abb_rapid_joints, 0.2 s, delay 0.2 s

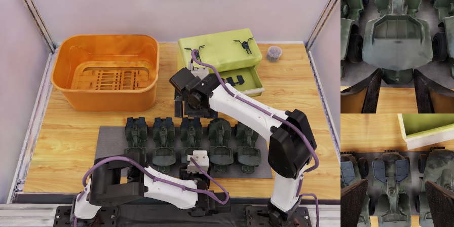R joints 45 106 91 -55 20 44, 314 -49 135, 48 -2 -88, -4 -100 0, 81. L joints -88 116 68 -39 -66 -86, 150 -40 42, 91 1 -42, 1 -100 -1, 45. Camera -183 21 969, 51 2 -86, 1 -100 -1
T_ROB_R: MoveAbsJ [45.0,105.8,91.4,-54.5,20.3,43.7], vmax, fine, tool0;
T_ROB_R: g_MoveTo 81.3;
T_ROB_L: MoveAbsJ [-88.3,116.3,68.3,-38.8,-66.1,-86.3], vmax, fine, tool0;
T_ROB_L: g_MoveTo 44.5;

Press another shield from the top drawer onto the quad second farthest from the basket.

T_ROB_R: MoveAbsJ [38.9,86.9,74.5,-34.9,13.4,28.6], vmax, fine, tool0;
T_ROB_R: g_MoveTo 82.2;
T_ROB_L: MoveAbsJ [-88.3,116.3,68.3,-38.8,-66.1,-86.5], vmax, fine, tool0;
T_ROB_L: g_MoveTo 68.7;
